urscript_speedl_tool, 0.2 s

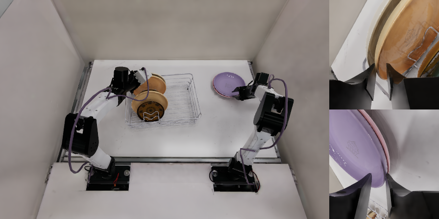R 420 888 616, -7 85 51, 12 52 -85, 24. L -157 766 615, 38 51 77, 59 50 -63, 17. Camera 940, 0 87 50, 100 0 0

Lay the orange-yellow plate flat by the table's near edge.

speedl(in_tool([0.000, -0.001, -0.048, 0.00, 0.00, 0.00]), a=5) # right
rq_move(152) # right
speedl(in_tool([-0.006, -0.001, 0.009, 0.15, -0.02, 0.00]), a=5) # left
rq_move(255) # left
